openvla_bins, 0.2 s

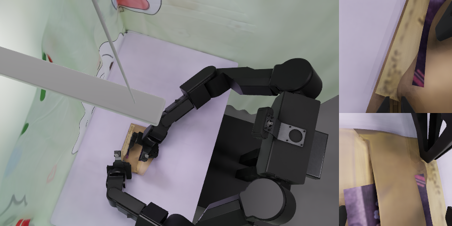R -142 177 1299, -54 59 60, -83 -47 -29, 90. L -215 224 1295, -3 -32 95, 100 -2 2, 10. Camera 1334, 0 -25 -97

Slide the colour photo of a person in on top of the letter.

124 127 128 127 128 128 228 128 128 128 128 128 128 24
